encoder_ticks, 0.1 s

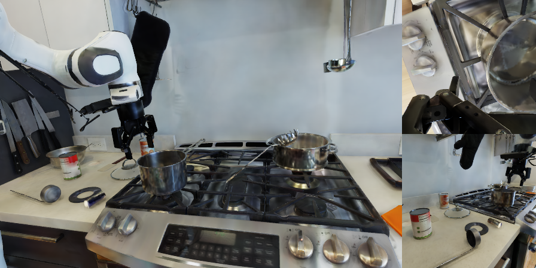R joints 1 -28 1 -142 1 120 89, 425 21 195, 9 0 -100, 100 5 9, 85. Camera -10 -569 426, 76 60 -25, 60 -79 -9
2064,1726,2061,435,2058,3411,3058,85

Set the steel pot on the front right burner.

2064,1745,2063,398,2059,3468,3060,45
